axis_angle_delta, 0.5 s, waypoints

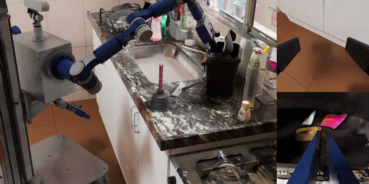R 608 -651 191, 27 -44 -85, -84 -54 1, 5. L 568 394 -580, 73 3 -68, 3 -100 -1, 86. Base. Camera -873 -1632 903, 62 63 -47, 71 -70 0

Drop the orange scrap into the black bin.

right position: -0.1 -0.7 -2.6; rotation: 0.92 -0.05 0.38 1.6; gripper: 0.1
left position: 0.0 -0.3 0.0; rotation: 0.35 0.25 -0.90 0.7
base: 0.0 0.0 0.0
